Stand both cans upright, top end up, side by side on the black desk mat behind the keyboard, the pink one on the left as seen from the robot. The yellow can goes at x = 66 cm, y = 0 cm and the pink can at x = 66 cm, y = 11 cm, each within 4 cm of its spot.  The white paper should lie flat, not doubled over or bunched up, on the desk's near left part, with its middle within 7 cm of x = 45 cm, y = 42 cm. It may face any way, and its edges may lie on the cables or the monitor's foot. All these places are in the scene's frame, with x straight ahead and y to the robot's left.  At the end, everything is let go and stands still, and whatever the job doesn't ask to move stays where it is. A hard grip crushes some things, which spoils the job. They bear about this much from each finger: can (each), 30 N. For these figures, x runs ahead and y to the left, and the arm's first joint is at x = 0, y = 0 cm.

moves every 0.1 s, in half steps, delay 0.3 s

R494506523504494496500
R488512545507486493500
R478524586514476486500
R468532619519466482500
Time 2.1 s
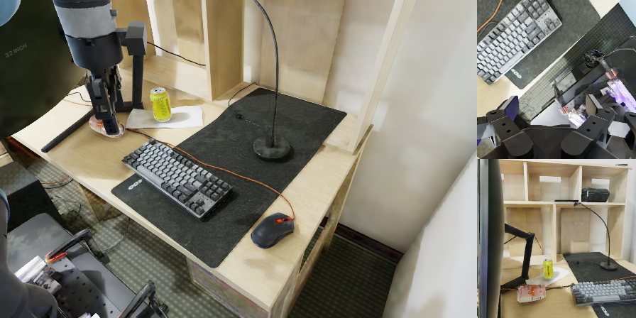C541 R441575365497600499521499402085

R461540648523458478500
R454546667527452476500
R449550676528448475500
R446552682530448473500
R445552683530446473500
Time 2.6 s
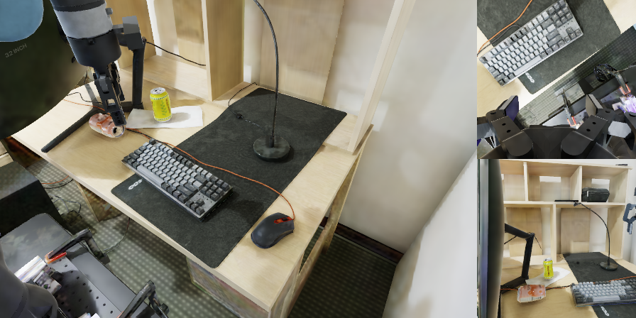C541 R438578379504600506534504406085

R444552685530446473500
R444552685528446472500
R444552685530446470500
R445552683530446470500
R445552683530446470500
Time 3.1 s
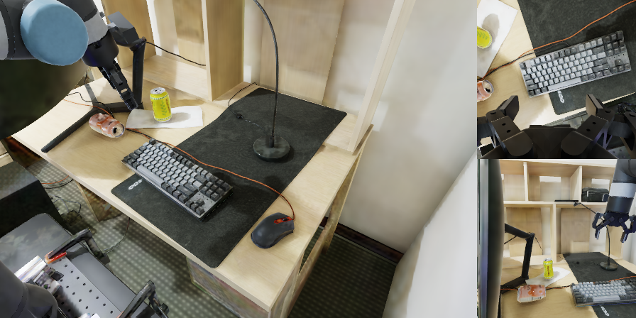C541 R432584404513597522557511419085

R448558684530446470500
R452562682530446470500
R461572679530444470500
R471584675530444470500
R482594661530446470500
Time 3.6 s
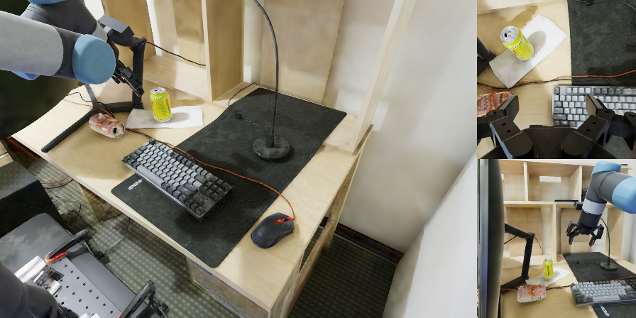C541 R425591432519589542579512440085

R492602648528448472500
R498594620524456476500
R501582595520464480500
R502558562513476487500
R501538535507484493500
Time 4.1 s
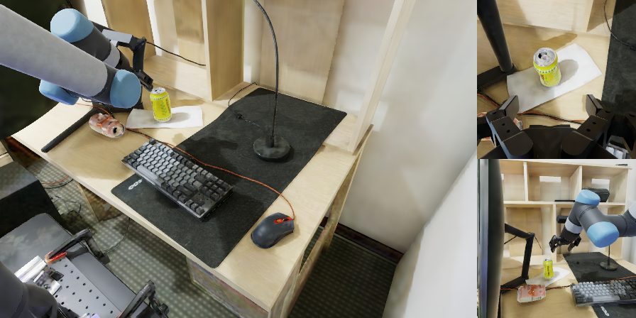C541 R421604460516577562595505469085

R501522518504492496500
R500512508
R500508503
R501504501
hold
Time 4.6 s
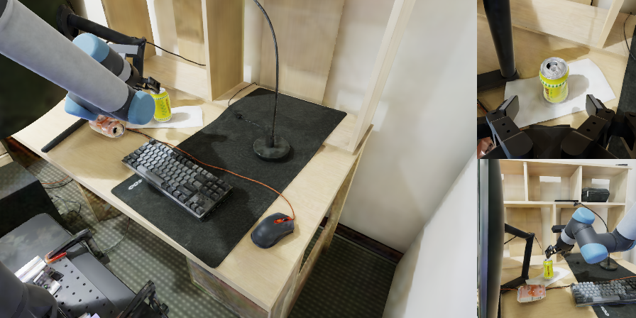C541 R421612470513571569598500481085

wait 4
R503512517
R507522535
R514542562
R516556585
R518564592
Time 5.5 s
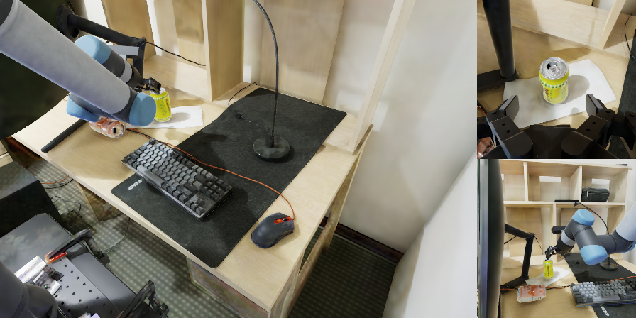C541 R421613471513571570598500482085

R518570592
R514570585
R511568576
R509560564
R507550552
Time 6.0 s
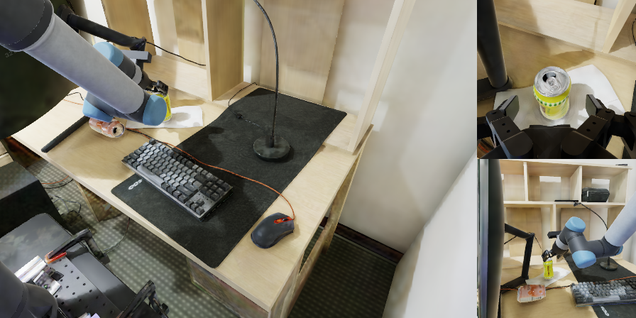C541 R424621482513571569598500482085

R504536535
R500522523
R499512513
R499506507
R497502503
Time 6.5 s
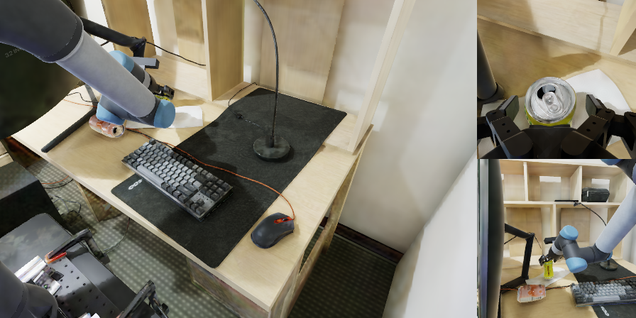C541 R426630491513571569598500482085

hold
hold
hold
hold
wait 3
R500500500500500500477
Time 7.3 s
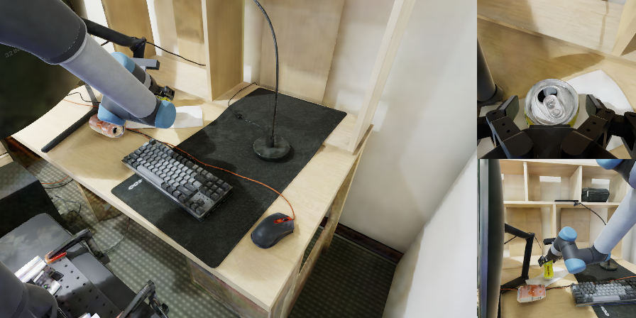C541 R425631493513571569598500482085

R500502500500500500477
R500502500500500500477
hold
R500502500500500500486
hold
R503488497
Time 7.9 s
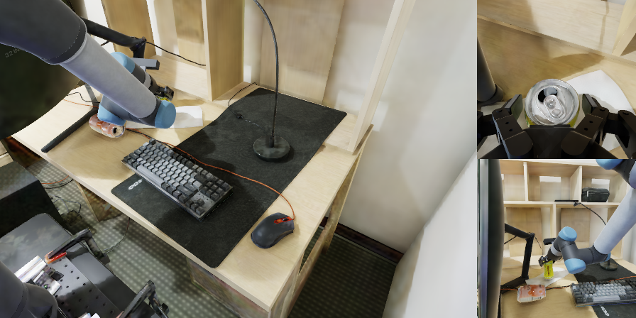C541 R425631493513571570598500482069

R506474494
R510456490
R513440487
R514438486
R511440486
R509456489
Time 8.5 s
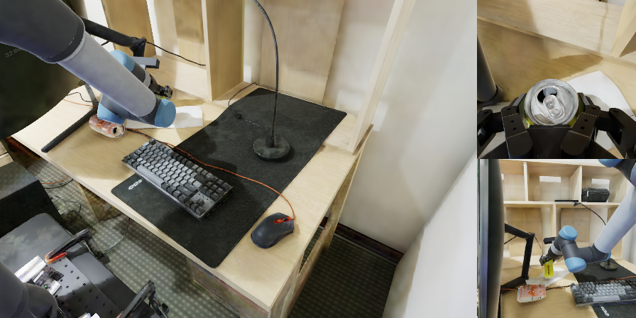C541 R426629492513571569598500482062

R507470493
R504482496
R503488497
R503492497
R503492497
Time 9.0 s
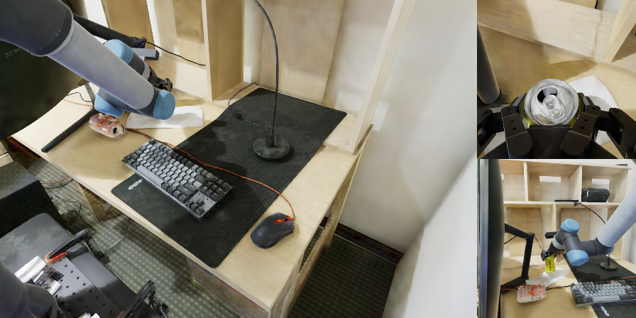C541 R427622491513571569598500482062

R503494497
R501496499
hold
hold
hold
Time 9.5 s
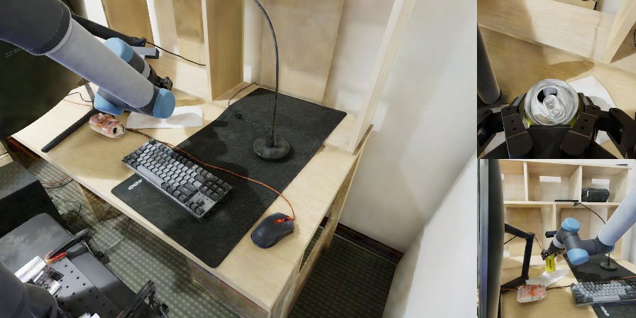C541 R427621490513571569598500482062

hold
R514496486500502500500
R530490470500504500500
R558484445500508500500
R583478424500510500500
R607480406500512500500
R622484396500514500500
R632492389500516500500
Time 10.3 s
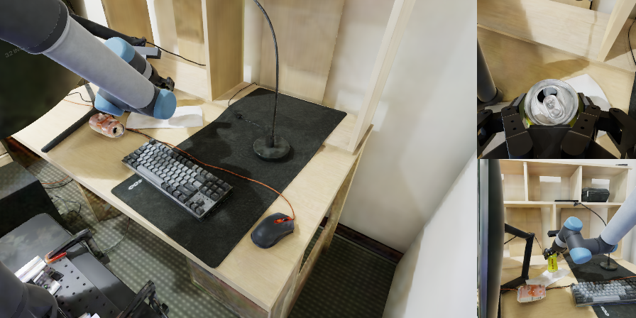C541 R431619487514571569598500480062

R638496386500516500500
R641500384500516500500
R642502385500516500500
R644502384500516500500
R644504384500518500500
